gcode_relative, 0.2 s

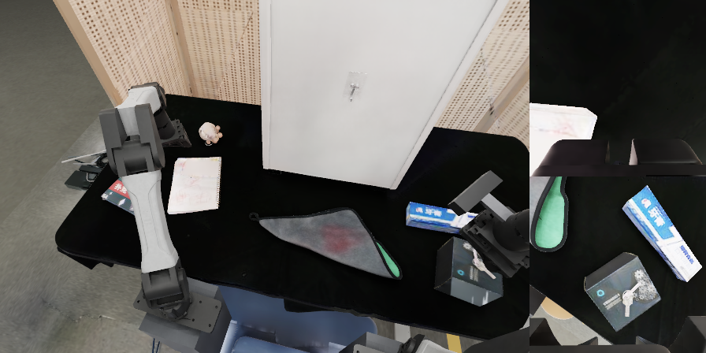R 215 -369 188, 29 -1 -96, 76 -61 23, 41. L 468 441 38, 18 0 -98, 82 55 15, 0. Camera -114 -3 725, 59 18 -78, 28 -96 -1

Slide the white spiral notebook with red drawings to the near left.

T1 G91 G1 X0.0 Y0.0 Z0.0 A0.0 B0.0 C0.0 S43.0
T2 G91 G1 X-0.5 Y-9.1 Z-3.9 A0.1 B-0.2 C0.0 S0.0
